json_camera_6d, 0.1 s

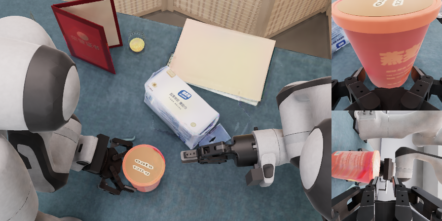R 56 110 867, -99 12 3, -7 -33 -94, 26. L -78 171 991, 83 37 42, -21 90 -37, 82. Camera 1005, 0 -38 -92
{"right": {"position": [0.056, 0.110, 0.867], "rotation": [0.099, 0.935, -0.340, -0.067, -0.335, -0.940], "gripper": 0.026}, "left": {"position": [-0.078, 0.171, 0.991], "rotation": [0.517, -0.220, -0.827, -0.212, 0.903, -0.372], "gripper": 0.082}}

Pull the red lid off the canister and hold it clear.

{"right": {"position": [0.050, 0.118, 0.883], "rotation": [0.082, 0.929, -0.360, -0.044, -0.357, -0.933], "gripper": 0.026}, "left": {"position": [-0.078, 0.171, 0.991], "rotation": [0.517, -0.219, -0.828, -0.212, 0.904, -0.371], "gripper": 0.060}}
